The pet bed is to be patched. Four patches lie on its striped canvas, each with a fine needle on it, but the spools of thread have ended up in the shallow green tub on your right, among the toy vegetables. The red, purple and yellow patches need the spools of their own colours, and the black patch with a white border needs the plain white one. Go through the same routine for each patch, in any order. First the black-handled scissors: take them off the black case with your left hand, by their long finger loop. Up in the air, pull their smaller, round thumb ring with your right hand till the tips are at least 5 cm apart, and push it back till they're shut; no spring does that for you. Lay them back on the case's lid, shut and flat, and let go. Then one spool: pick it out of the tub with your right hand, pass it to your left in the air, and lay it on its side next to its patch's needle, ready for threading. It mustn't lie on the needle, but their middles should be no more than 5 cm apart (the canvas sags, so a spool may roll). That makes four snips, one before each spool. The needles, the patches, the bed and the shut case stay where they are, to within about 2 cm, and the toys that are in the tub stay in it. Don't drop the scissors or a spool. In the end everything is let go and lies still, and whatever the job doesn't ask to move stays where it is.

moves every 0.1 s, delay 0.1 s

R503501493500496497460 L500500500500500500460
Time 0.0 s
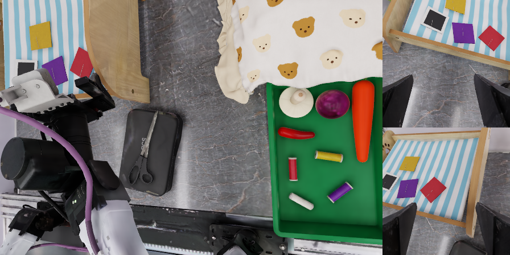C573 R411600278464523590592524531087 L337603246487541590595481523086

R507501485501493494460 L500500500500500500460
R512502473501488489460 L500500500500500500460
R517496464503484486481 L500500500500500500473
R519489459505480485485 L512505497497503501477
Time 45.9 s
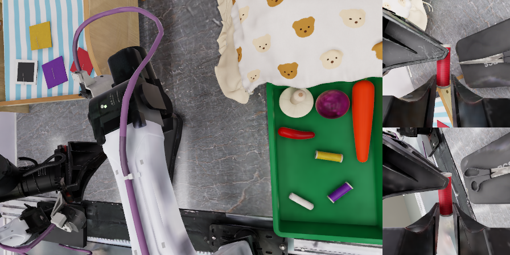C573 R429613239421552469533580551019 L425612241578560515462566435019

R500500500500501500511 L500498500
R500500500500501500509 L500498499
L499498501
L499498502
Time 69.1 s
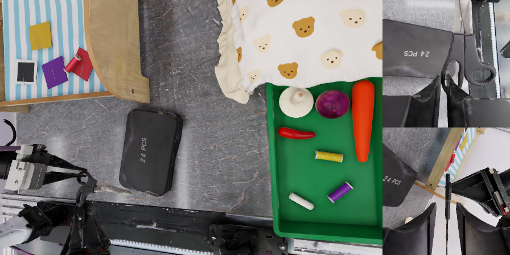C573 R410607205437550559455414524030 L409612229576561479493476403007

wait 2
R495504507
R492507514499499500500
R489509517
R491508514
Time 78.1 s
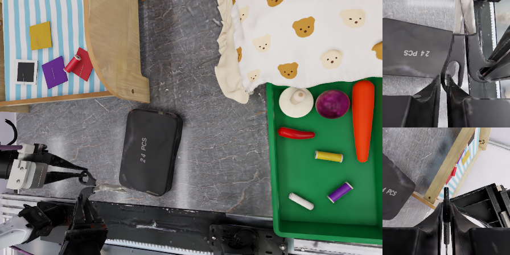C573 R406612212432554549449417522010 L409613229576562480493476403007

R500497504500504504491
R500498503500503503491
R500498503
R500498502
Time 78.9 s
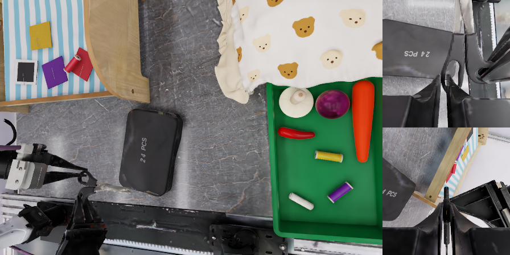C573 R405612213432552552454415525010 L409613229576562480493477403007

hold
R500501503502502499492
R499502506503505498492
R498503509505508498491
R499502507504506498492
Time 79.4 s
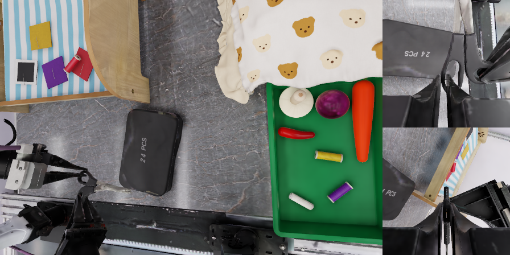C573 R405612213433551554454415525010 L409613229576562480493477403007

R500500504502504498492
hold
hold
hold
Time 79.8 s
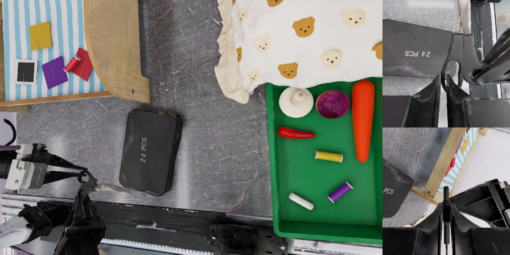C573 R405613215436550559455414524010 L409613229576562480493477403007

hold
hold
hold
hold
hold
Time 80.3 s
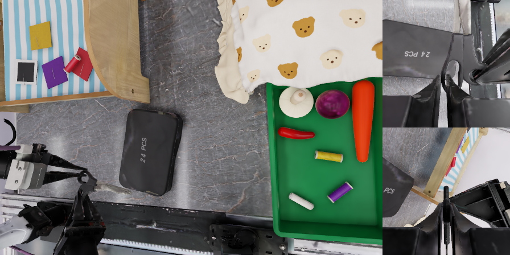C573 R405612215437550559455414524010 L409612229576561480493477403007

hold
hold
hold
R500500501500500500528
R500500501500500500528
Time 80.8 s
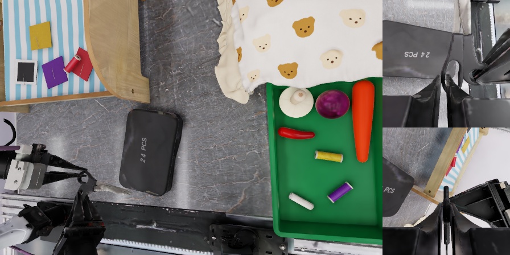C573 R405612215437551559454415525010 L409612229576561479492477403007

R500500500500499500526
R498498500
R497497500
R497497499
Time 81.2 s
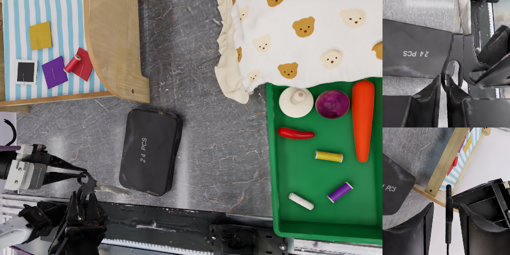C573 R406613215438552559453416525037 L409612228576561479493476403007

R497497499
R497497499
R498497500
R506492491
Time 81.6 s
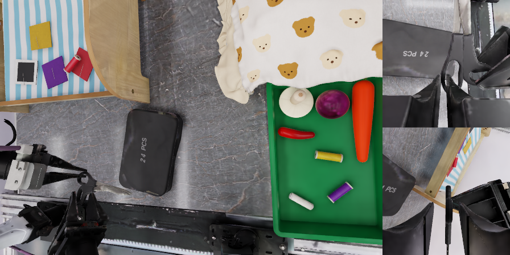C573 R405613215437552558453415525037 L409612228576561479493476403007

R514488482500501501500
R528486479499506501500
R540485480497511501500
R551492495494519502500 L501505501500495502493
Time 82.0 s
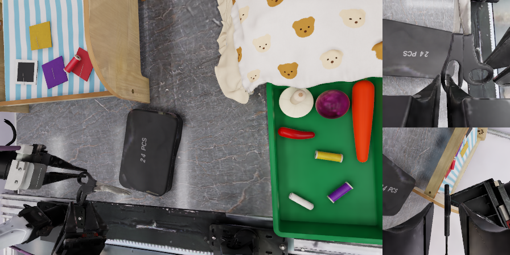C573 R407610209435551556454415524037 L409612228576561479493476403007

R557498507492525502500 L501508500500491504493
R546503512493522501500 L501509500500491504493
R547507514493523500500 L501514497499487506493
R548508516492525501500 L502518498498483508493
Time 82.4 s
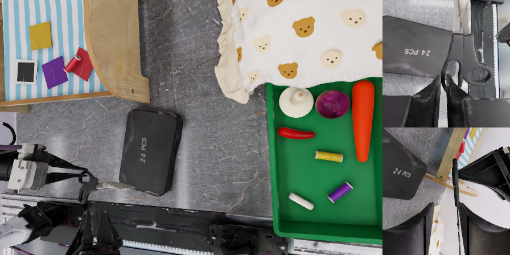C573 R418609207442553562461415536037 L409613229576563484499476403007

R542506513494521501500 L501518499498484507493
R546505515493523503500 L501519501498481508493
R550505517493525503500 L502520503499478509493
R543504515494522502500 L501518503499481508493
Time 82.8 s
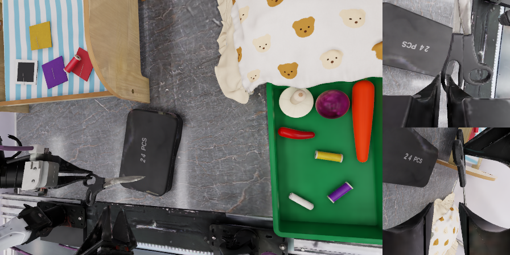C573 R428611209452557566470418549037 L410617227573568492513475404007

R547505515494524502500 L502520502499479509493
R549507514493525502500 L501521505500476509493
R543505513495522501500 L500519505501479507493
R547504513495523503500 L501520503500478508493
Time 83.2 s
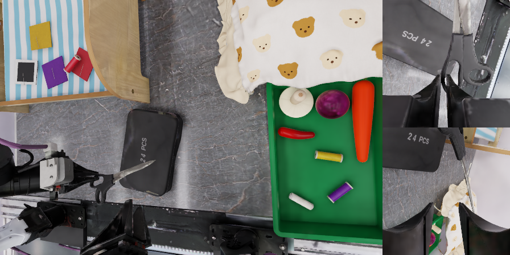C573 R437613212461561569481421559037 L410622226568574501528475407007

R549505511494525504500 L501520506501475509493
R554507512493528505500 L502523505501472510493
R558510511493530505500 L501526504501470511493
R558512509493529505500 L500528505500468512493
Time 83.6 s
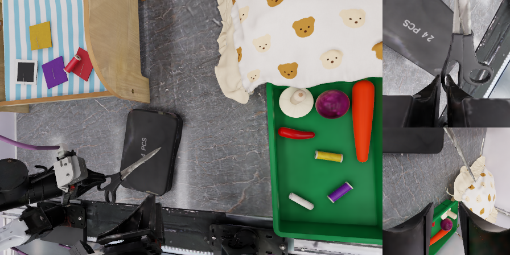C573 R450614216474564573503426567037 L411627224558580513548478415007

R558515507492529505500 L499529507501467513493
R558518506491529504500 L500531507500467513493
R558521504490528503500 L499532507501467513493
R555521502490527503500 L497530507501467513493
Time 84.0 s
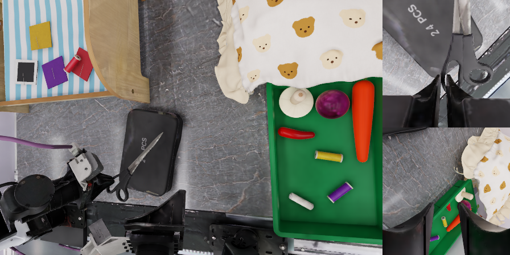C573 R464615219487566574531432566037 L412634222544587524570484430007

R553522501489526504500 L496528507502467513493
R551521499490525505500 L496527506502469513493
R548521497490525505500 L497524507503472511493
R544521495491522505500 L497523508504477508493
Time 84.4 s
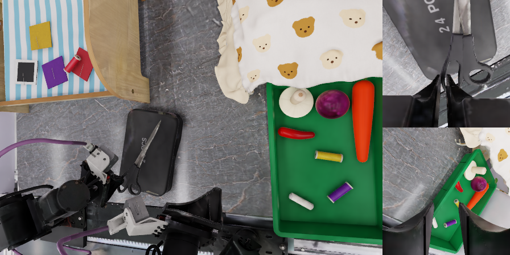C573 R480618221501570572558441556037 L412643221526592530586492450007

R540520494492521506500 L496524508505482506493
R538520494493521508500 L495524508505488505493
R535518495494520509500 L495526508505492504493
R533518496494520509500 L494525507505494504493
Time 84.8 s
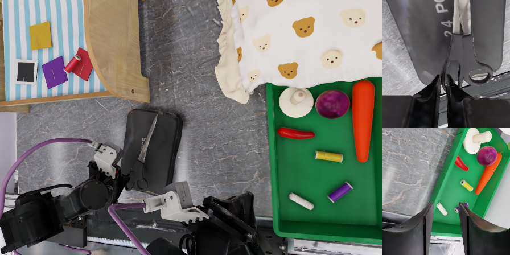C573 R494621220514573566577449539037 L413648221518593533593496463007

R532518497494518510500 L493523506504496504493
R530518498495518511500 L494517506505496504493
R529518499496517512500 L494513506505497503493
R527517500497516512500 L493511506505497504493
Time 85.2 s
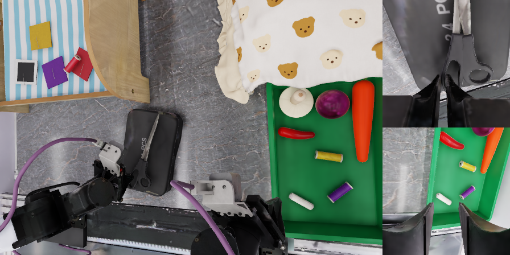C573 R506624218525577559590459516037 L413652221517593534593496465007

R526518500497516513500 L492511505504497504493
R526519500498517513500 L491510505504497505493
R525519499500517514500 L491510505504498505493
R525518498502518513500 L492509504503498505493
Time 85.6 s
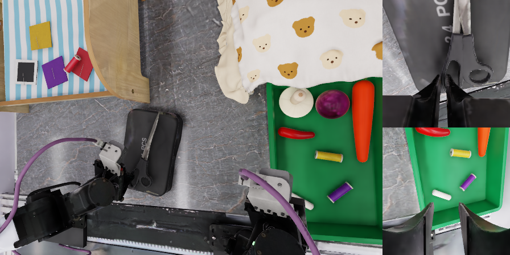C573 R517626217530580552595469493037 L413653222517592535594496465007

R526517498503519513500 L494506503503499503493
R526517498503520513500 L497502502
R527518499504521514500
R527518498504522515500 L500498501
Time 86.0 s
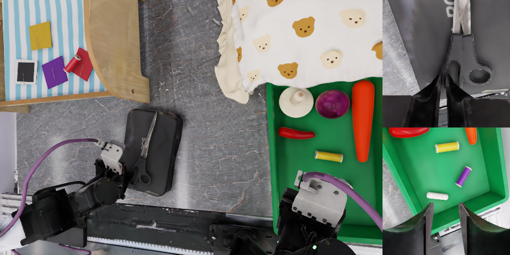C573 R527629216534581547593479470037 L411655222513592537594501466007

R527516498506523514500 L500498501
R527517498506524513500
R527517498506525512500
R525519497506524510500
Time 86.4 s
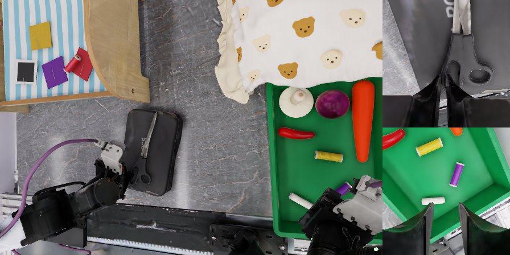C573 R537635214534584541585491448037 L411655222513592538594501466007

R520519497505521508500
R515519497504517506500
R507517498503512505500
R503518497501509505500
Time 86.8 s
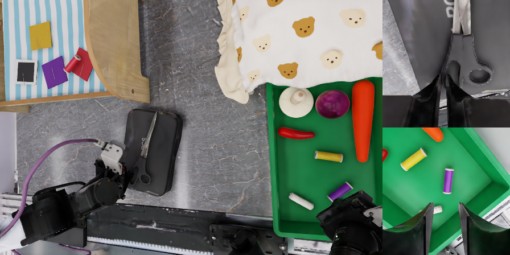C573 R544638213538584538574497433037 L411655222513592538594501466007

R501518496501508504500
R501519495500507504500
R500520494499507505500
R500518494499506504500
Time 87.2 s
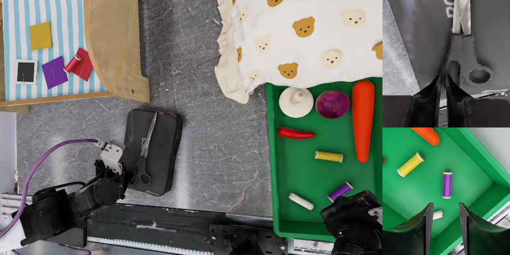C573 R546641214539584538571499429037 L411655222513592538594501466007

R499517494499505504500
R497518494499505504500
R496517494498504504500
R496515495498504504500
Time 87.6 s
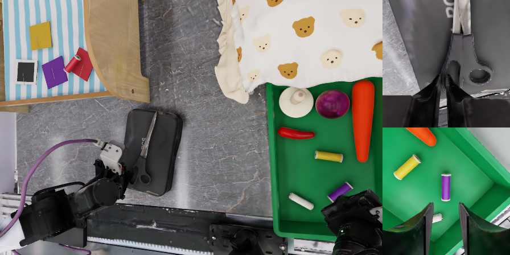C573 R547644213539584538569500428037 L411655222513592538594500466007

R496512495498503503500
R495510495498503503500
R494510495498503504500
R493511495498502504500
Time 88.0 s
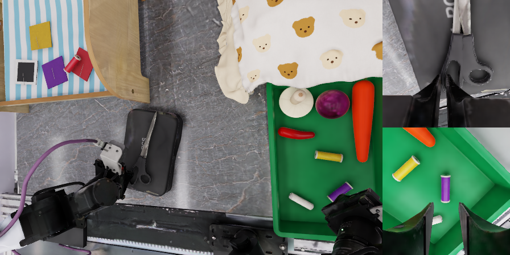C573 R547644213540584537568500427037 L411655222513592538594500466007

R494509495499502504500
R495507496499501503500
R498503498
R499501498
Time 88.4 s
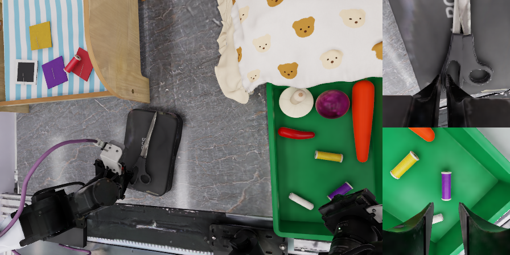C573 R546647213538585536567501426037 L411655222513592538594500466007

R499501498
hold
hold
hold
hold
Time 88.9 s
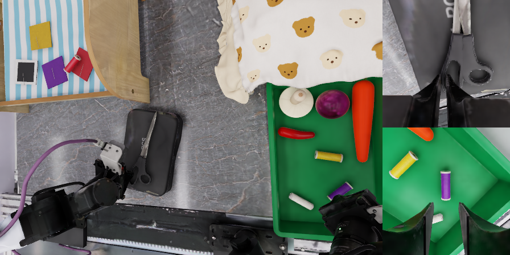C573 R546647212538585536567501426037 L411655222513592538594500466007

L500500500499500500514
L500500500499500500507
L500500499500500500506
hold
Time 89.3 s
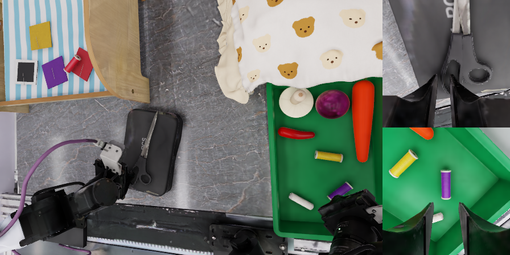C573 R546647212537586535567502426037 L411655222513592538594500466016

hold
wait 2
R500510500
R499520500
R501529501 L500496500
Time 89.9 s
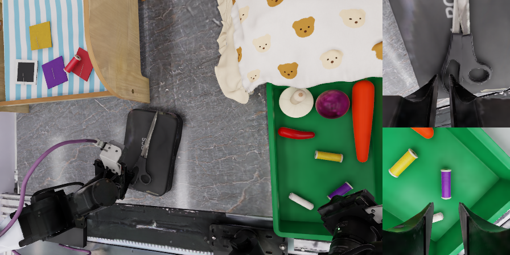C573 R545648212537586535567502426037 L411654223514592538594500466014

R507529504 L499490500
R511524507502499496500 L498478501
R512519508503499495500 L498466503
R511512507503500494500 L499457505
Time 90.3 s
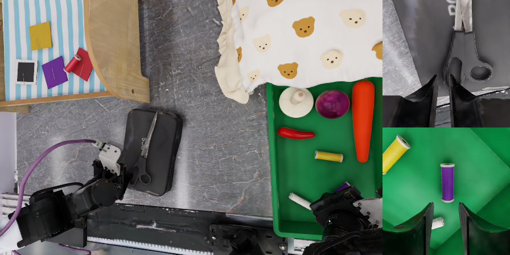C573 R543659211533588533567503426037 L411653222513592538594501466014

R511507507503500494500 L497458504
R510504506503500495500 L493467503
R509503506502499496500 L490476502498500503500
R507503505502499497500 L491481501498501504500
